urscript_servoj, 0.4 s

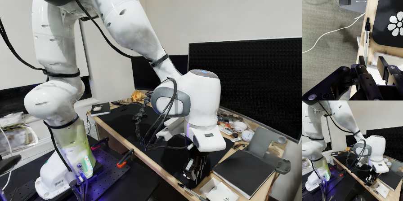R joints -51 9 -19 -141 6 150 19, 455 160 88, 0 1 -100, 9 100 1, 28. Camera 565 -211 502, -56 75 -35, 81 59 -5
servoj([-0.8815, 0.1598, -0.3349, -2.4621, 0.1101, 2.6253, 0.3347])
rq_move(175)

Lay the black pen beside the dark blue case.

servoj([-0.8797, 0.1685, -0.3416, -2.4560, 0.1070, 2.6201, 0.3370])
